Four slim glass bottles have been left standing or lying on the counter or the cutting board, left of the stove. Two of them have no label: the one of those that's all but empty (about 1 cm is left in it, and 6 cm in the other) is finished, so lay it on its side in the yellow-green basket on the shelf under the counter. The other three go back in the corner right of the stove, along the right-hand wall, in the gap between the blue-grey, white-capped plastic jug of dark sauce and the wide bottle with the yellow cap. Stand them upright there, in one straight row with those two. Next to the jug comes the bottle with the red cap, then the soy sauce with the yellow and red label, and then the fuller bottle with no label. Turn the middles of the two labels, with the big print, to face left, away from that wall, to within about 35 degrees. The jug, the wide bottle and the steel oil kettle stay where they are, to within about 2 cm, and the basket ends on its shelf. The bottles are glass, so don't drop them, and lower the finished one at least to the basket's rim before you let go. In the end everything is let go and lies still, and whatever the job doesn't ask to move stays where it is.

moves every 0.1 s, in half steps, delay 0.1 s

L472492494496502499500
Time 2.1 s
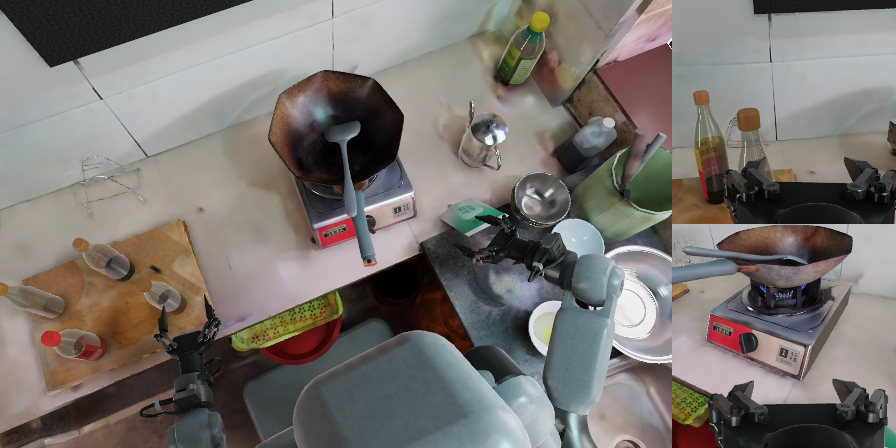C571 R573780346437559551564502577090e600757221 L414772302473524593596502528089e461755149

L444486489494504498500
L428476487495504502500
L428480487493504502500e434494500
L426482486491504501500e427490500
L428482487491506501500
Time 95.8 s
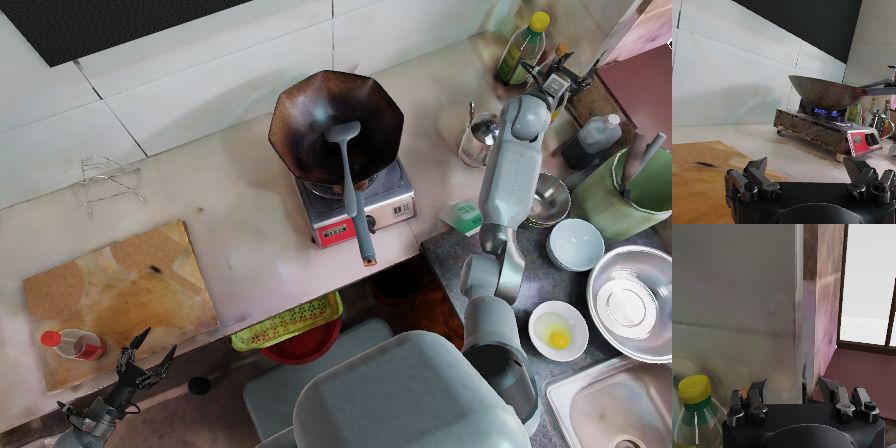C571 R652756449564528571574501433059e576753309 L393800283548503587586477454087e413751166

L394480409495476507500e506470451
L411478420495482507500e505472459
L426478431495484507500e502474467
L442478445495488507500e503476471
L459484461496492505500e502484479
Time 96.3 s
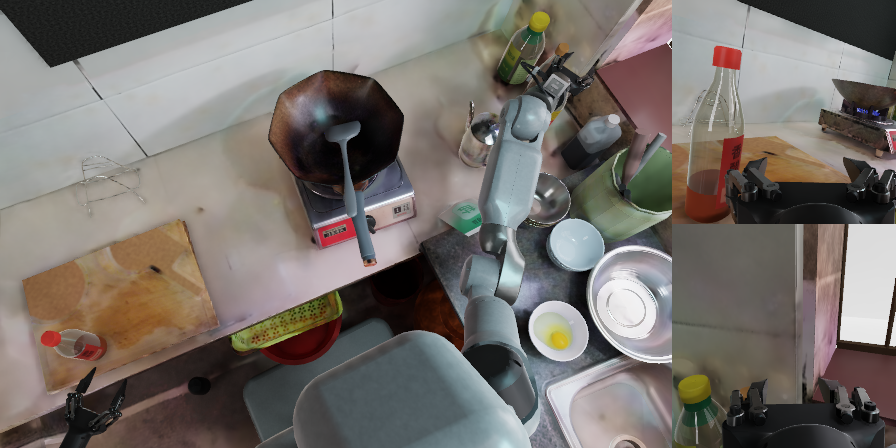C571 R652756449564528571574501433059e576753309 L369795263531509595594481471087e415744155

L474488477e500490489
L491494490e500496496
L497498497
hold
hold
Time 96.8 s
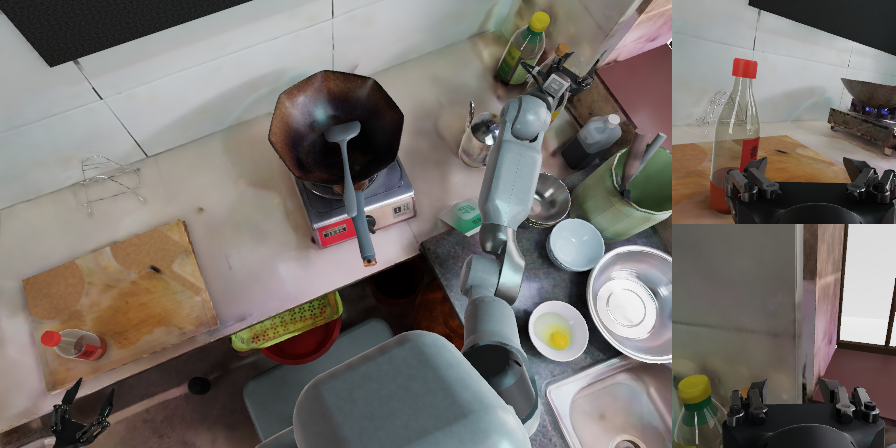C571 R652756449564528571574501433059e576753309 L365793259528511595595482474087e414742154

hold
L478500513493500508500e484494507
L422500541475502527500e449480527
L370482559464500542500e422464545
L377466547473496537500e434466537
L443482519490498515500e472484517
L490500503
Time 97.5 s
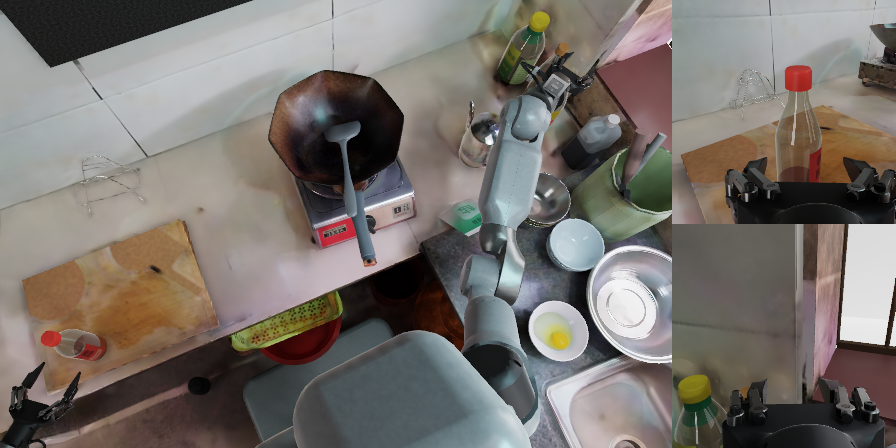C571 R652756449564528571574501433059e576753309 L344791267522537590597499477087e403737160

L503504499
hold
hold
L506510530
L511522556
L512522547
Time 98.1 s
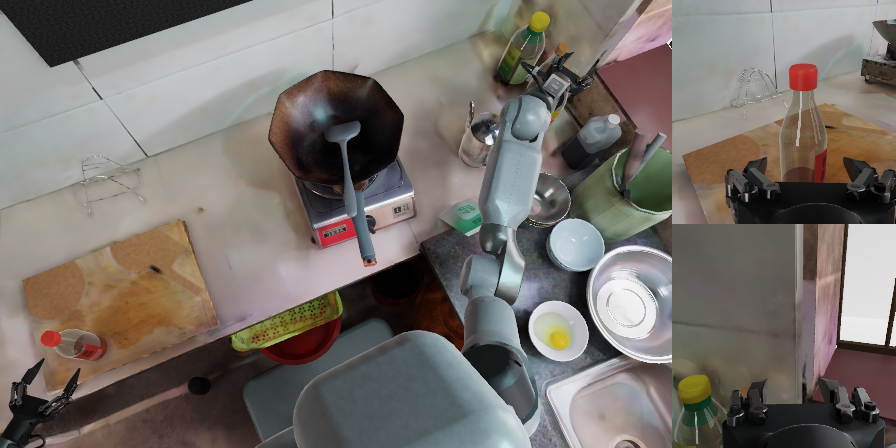C571 R652756449564528571574501433059e576753309 L344792271522537590597500477087e402737162

L509518538
L507520543
L510518540
L507514531
L502508516500498500460
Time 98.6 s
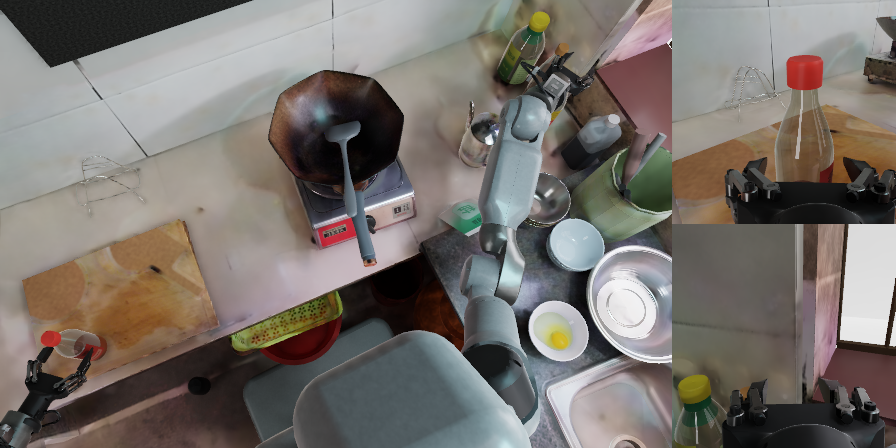C571 R652756449564528571574501433059e576753309 L347797282522537590597500476087e402742168

L500504504500498500460
L502502501498500499460
L500500500500500500460
L500502500500500500460
L500502500500500500460
